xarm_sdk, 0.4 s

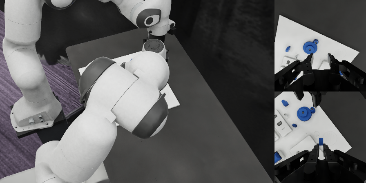R 481 126 100, 15 20 -97, 77 -64 -2, 11. L 541 248 116, -12 -13 -98, 38 -92 8, 40. Camera 86 -585 1140, 24 54 -80, 91 -41 0
right.set_servo_cartesian([481.0, 125.5, 100.1, -178.9, -14.5, 50.3])
right.set_gripper_position(108)
left.set_servo_cartesian([540.6, 248.0, 116.4, 175.5, 9.3, 21.8])
left.set_gripper_position(401)

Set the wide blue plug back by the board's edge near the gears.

right.set_servo_cartesian([478.3, 79.1, 90.6, -181.1, -20.0, 14.4])
right.set_gripper_position(1)
left.set_servo_cartesian([547.1, 263.4, 104.8, 179.9, 0.3, 5.9])
left.set_gripper_position(399)
